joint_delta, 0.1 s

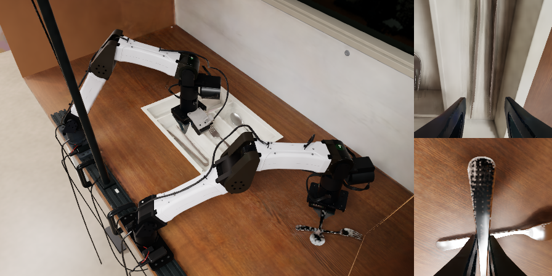R joints -29 147 138 -77 0 -61, 445 -500 51, 5 -3 -100, 52 -86 5, 12. L joints -41 122 107 -76 -2 46, 311 -6 97, -4 4 -100, -100 -6 4, 39. Camera -195 -834 987, 41 59 -70, 81 -59 -1

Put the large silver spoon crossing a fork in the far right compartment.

R530425492479494488496 L563455518463502439501
